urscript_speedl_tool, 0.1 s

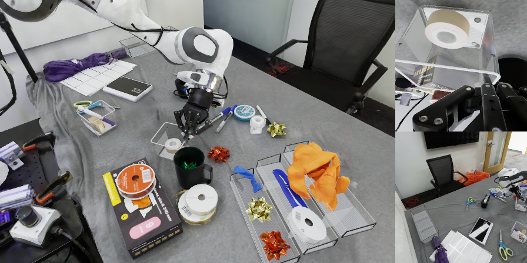R -66 540 548, -37 68 -64, 91 13 -39, 3. Camera 609, -4 67 74, 100 5 0

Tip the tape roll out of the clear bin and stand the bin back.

speedl(in_tool([-0.051, -0.029, -0.066, -0.05, 0.01, -0.05]), a=5)
rq_move(254)
